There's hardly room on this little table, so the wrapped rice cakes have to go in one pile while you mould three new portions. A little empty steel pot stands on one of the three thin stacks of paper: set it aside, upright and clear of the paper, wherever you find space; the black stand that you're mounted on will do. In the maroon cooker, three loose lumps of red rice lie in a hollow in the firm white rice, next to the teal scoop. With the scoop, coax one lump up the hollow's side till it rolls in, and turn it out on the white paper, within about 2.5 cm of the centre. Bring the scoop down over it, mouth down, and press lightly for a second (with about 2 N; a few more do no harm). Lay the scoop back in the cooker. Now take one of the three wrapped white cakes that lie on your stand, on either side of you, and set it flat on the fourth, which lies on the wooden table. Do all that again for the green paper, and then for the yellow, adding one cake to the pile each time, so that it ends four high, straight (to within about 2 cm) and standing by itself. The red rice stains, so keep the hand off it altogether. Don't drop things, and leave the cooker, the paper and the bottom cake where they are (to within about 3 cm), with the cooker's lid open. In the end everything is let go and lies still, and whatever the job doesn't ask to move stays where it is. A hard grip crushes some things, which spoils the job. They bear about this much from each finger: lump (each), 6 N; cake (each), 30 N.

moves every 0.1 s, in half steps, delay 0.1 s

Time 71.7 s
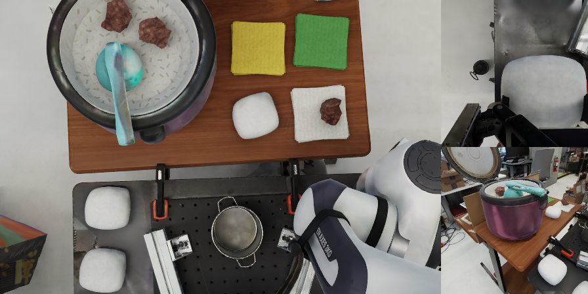C586 R569736238501598479400500492071e533578190

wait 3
R481496520500496500500
R458490540500494500500
R439486561500490500500
R442486552499492499500
R439484552497492500500
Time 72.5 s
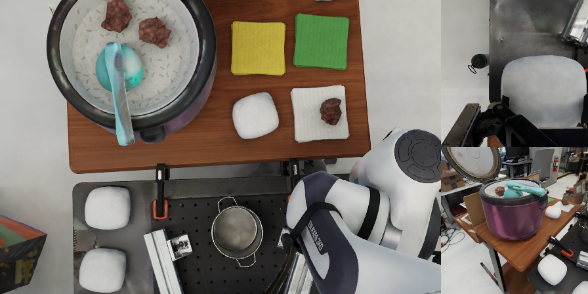C586 R564735245502598481401500488071e532579191

R438482551496494501500
R432480559496492501500
R445484544496494498500
R442484547496494498500
R439486549494494500500
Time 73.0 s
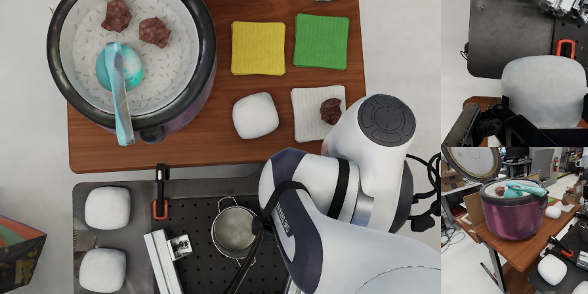C586 R554732254504598482402500483071e529579194

R430484557494492500500
R444486545496494501500
R441486548497494500500
R439486549497494500500
R433482557494492500500
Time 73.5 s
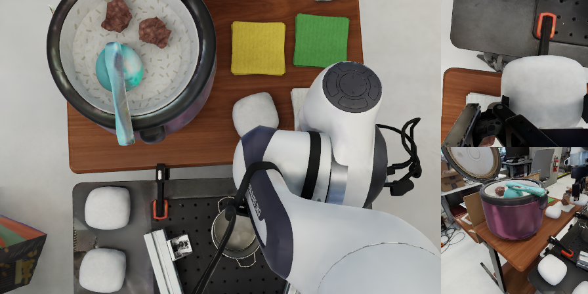C586 R544730264504598482403500477071e527579196

R445486544494494500500
R441486548494494500500
R439486552494494500500
R432484559496494498500
R444488545496496498500
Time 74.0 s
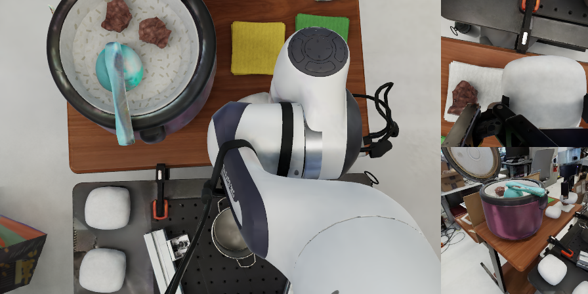C586 R533727274505598482404500472071e526581200

R445502544496494498500
R451514541496494498500
R457520539496494498500
R470532527494496497500
R484538515494498497500
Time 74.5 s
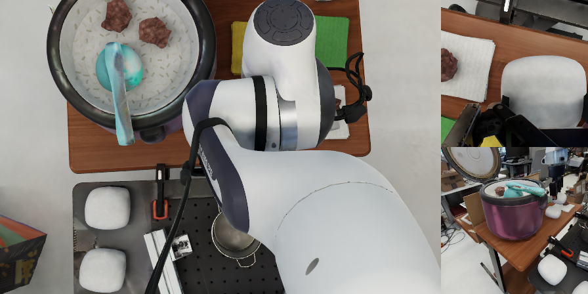C586 R524729282504598482405499469071e527584206

R494540505496498496500
R500530503
R501526504
R501522507
R501520507
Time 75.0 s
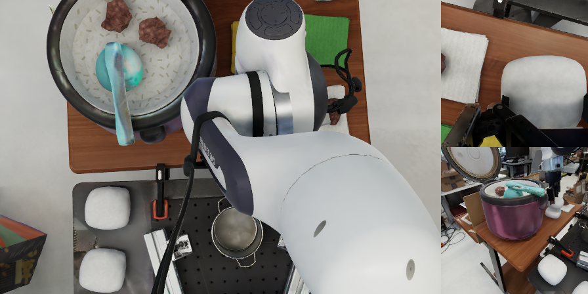C586 R523735282504598480405498468071e529587211

R501518507
R501518507
R501520507
R500518506
R500514506
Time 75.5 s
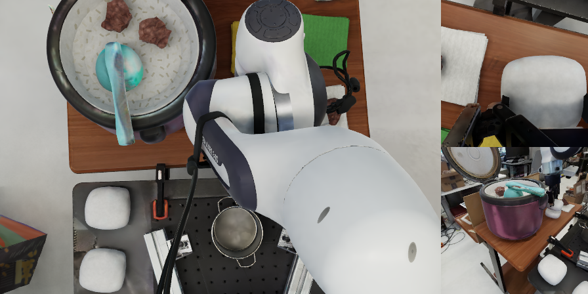C586 R523738282504598480405498468071e530588213

R500508506
R500504506
R500502506
R500502506
R500502506
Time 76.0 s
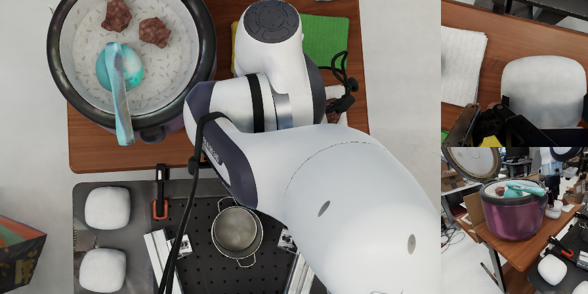C586 R523738282505598480405499468071e530589214

R500502503500500497516
R501502501500500500516
R501502501500500500514
R501502499e493500501
hold
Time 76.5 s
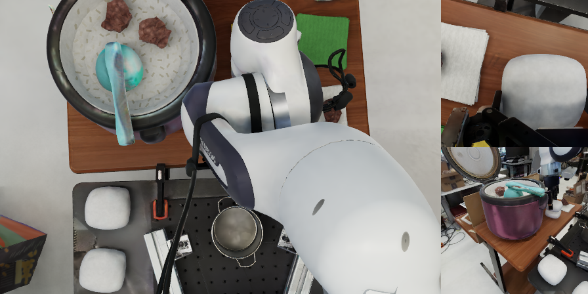C586 R524739283507598481405500468087e529589214

hold
R494500497
R496500498
hold
hold
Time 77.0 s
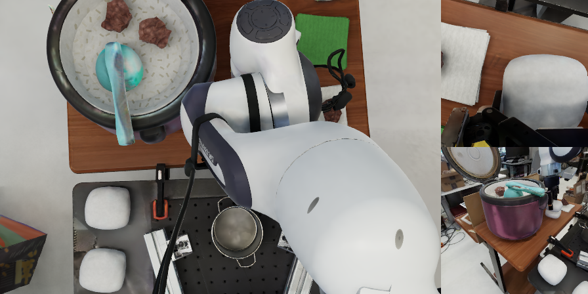C586 R523739283507598481405501468087e528589214

hold
hold
hold
hold
hold
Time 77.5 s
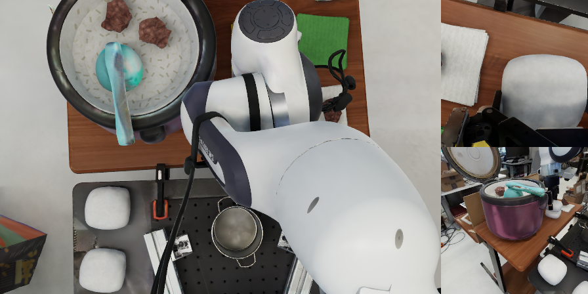C586 R523739283506598480405500468087e528589214

R500462497
R500426497
R494390497501500499500
R491362490503502497500
R462350475510504499461
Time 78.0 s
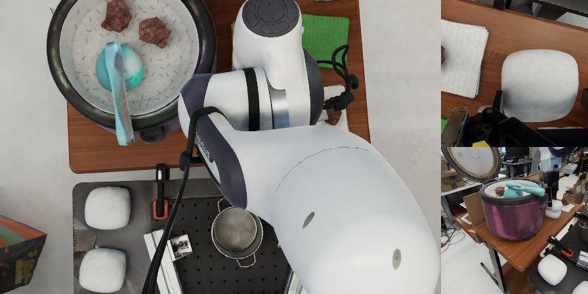C586 R522730285504598482405498469087e525585208

R438352461517504501461
R418360445524506503463
R411368434527506500473
R401376435533508500483
R391382439535508500493
